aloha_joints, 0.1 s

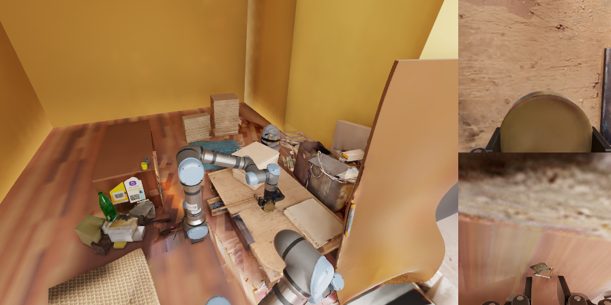R joints -77 -135 -112 -27 127 83, 520 -151 -108, -19 57 -80, -95 -32 0, 28. L joints -91 -91 -113 -67 90 83, 461 169 173, 0 0 -100, -99 -10 0, 81. Camera -69 -676 1210, 26 80 -54, 95 -30 0
[-1.582, -1.581, -1.974, -1.161, 1.576, 1.457, 0.92, -1.338, -2.359, -1.946, -0.478, 2.215, 1.451, 0.31]

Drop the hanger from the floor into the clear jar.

[-1.582, -1.581, -1.974, -1.161, 1.576, 1.457, 0.46, -1.338, -2.366, -1.943, -0.474, 2.215, 1.452, 0.31]
